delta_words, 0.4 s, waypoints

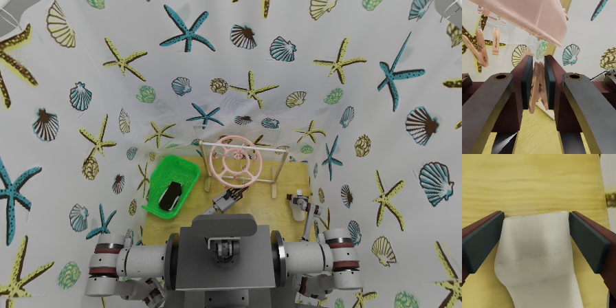R 419 1425 529, 16 86 48, 98 -10 -15, 64. L 84 1206 505, 78 5 62, 62 -21 -76, 12. Camera 1450, 1 86 51, 100 -1 0

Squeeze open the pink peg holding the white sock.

R up 2 away 3 tipaway 0 close 4 L left 2 away 2 tipaway 1 open 37
